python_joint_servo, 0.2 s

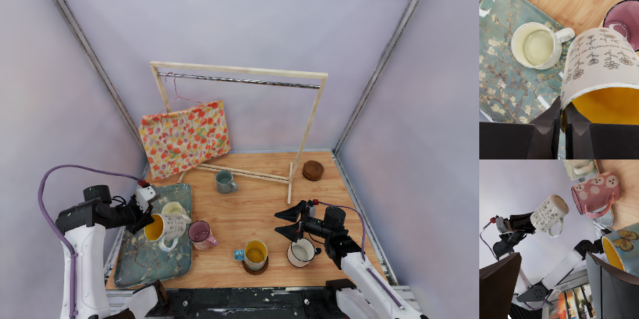R joints 5 54 21 10 -53 88, 224 -128 202, 48 85 -23, -36 -5 -93, 69. L joints 23 67 76 -79 36 66, 225 320 251, 49 -44 -75, -73 -68 -8, 6. Camera -55 1 873, 66 1 -75, -1 -100 -3
right.servo_j([0.083, 0.946, 0.371, 0.178, -0.932, 1.536])
right.gripper.move(0.069)
left.servo_j([0.405, 1.165, 1.329, -1.380, 0.634, 1.146])
left.gripper.move(0.006)

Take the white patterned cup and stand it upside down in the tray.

right.servo_j([0.200, 1.102, 0.379, 0.501, -0.856, 1.631])
right.gripper.move(0.070)
left.servo_j([0.397, 1.102, 1.230, -1.063, 0.922, 0.923])
left.gripper.move(0.000)
